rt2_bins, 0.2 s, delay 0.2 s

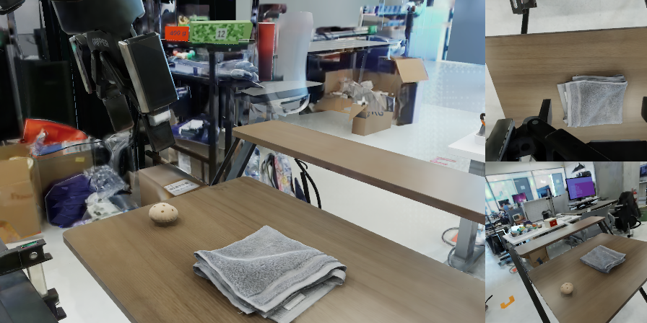R 436 -7 268, 21 -3 -98, 3 100 -3, 89. Camera 252 -398 395, 59 73 -34, 78 -62 0

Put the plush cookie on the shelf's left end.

0 135 147 120 129 121 131 0
